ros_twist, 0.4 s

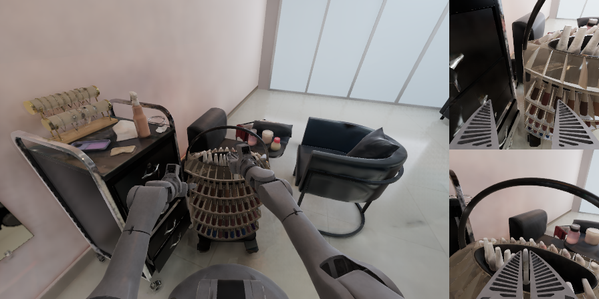R 621 -1 793, 90 31 -31, 33 -95 1, 11. L 516 231 690, 77 2 -64, 1 -100 -1, 119. Base. Camera -115 23 1314, 83 1 -55, 1 -100 1

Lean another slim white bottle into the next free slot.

right_twist: {linear: {x: 0.005, y: -0.007, z: 0.105}, angular: {x: 0.01, y: -0.01, z: -0.34}}
right_gripper: {position: 0.004}
left_twist: {linear: {x: 0.000, y: 0.000, z: 0.000}, angular: {x: 0.00, y: 0.00, z: 0.00}}
left_gripper: {position: 0.119}
cmd_vel: {linear: {x: 0.000, y: 0.000}, angular: {z: 0.000}}
